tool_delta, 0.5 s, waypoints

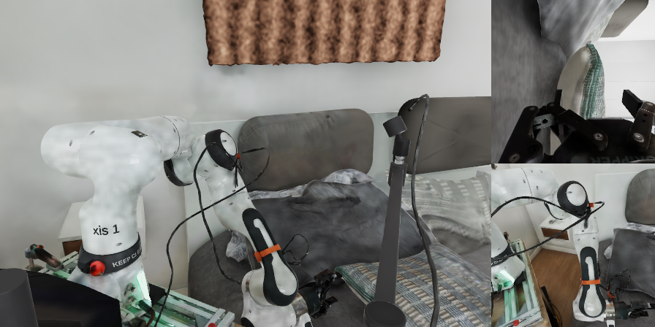R 290 728 917, 82 7 58, 7 -100 2, 88. Camera 830, 0 33 94, 100 0 0

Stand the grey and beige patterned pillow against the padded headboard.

R501501593498499502500
